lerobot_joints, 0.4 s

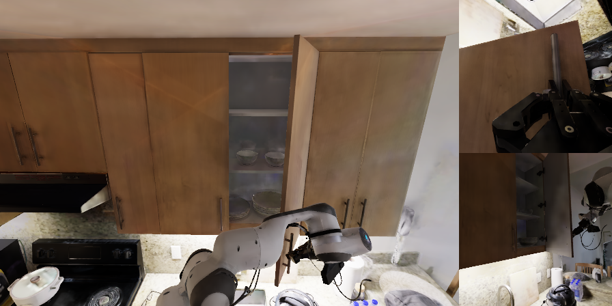R joints -2 15 -62 -92 57 77 -114, 470 -334 730, 47 58 -66, -78 63 -1, 13. Camera -336 -213 1407, 95 16 -28, 17 -99 0
{"j1.pos": -2.0, "j2.pos": 14.8, "j3.pos": -62.1, "j4.pos": -92.2, "j5.pos": 57.4, "j6.pos": 76.8, "j7.pos": -113.8, "grip.pos": 15}

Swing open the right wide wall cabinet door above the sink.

{"j1.pos": -17.3, "j2.pos": 28.4, "j3.pos": -58.8, "j4.pos": -76.3, "j5.pos": 64.6, "j6.pos": 64.2, "j7.pos": -117.9, "grip.pos": 0}
